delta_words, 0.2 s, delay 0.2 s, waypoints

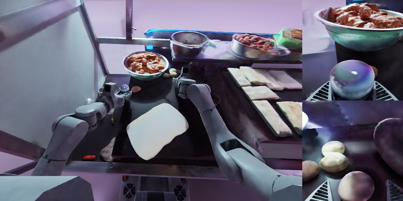R 218 542 657, 15 54 83, 98 0 -18, 83. L -167 513 503, 21 47 86, 97 0 -24, 63. Base. Head 0 50. Camera 580, 0 77 64, 100 0 0

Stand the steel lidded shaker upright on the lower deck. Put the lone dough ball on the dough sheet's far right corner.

R right 5 down 11 away 17 tipright 1 open 1 L right 0 tipaway 0 close 15 B499500500
